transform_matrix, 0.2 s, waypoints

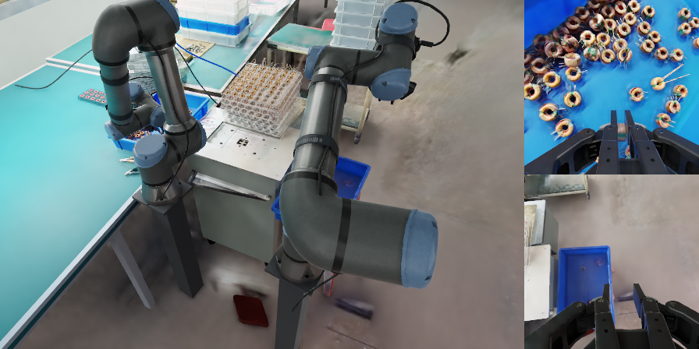R 379 -348 421, 48 0 -88, 1 -100 1, 31. L 284 570 4, 39 15 -91, 79 -56 24, 11. Camera -547 -486 962, 61 37 -70, 52 -85 0
right matrix: 0.877 0.006 0.481 0.379 0.009 -1.000 -0.004 -0.348 0.481 0.008 -0.877 0.421; gripper: 0.031
left matrix: 0.470 0.794 0.386 0.284 0.815 -0.558 0.155 0.570 0.338 0.242 -0.909 0.004; gripper: 0.011

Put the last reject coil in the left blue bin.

right matrix: 0.877 0.008 0.480 0.380 0.009 -1.000 0.000 -0.347 0.480 0.004 -0.877 0.420; gripper: 0.030
left matrix: 0.469 0.794 0.387 0.284 0.816 -0.557 0.154 0.570 0.338 0.244 -0.909 0.004; gripper: 0.000
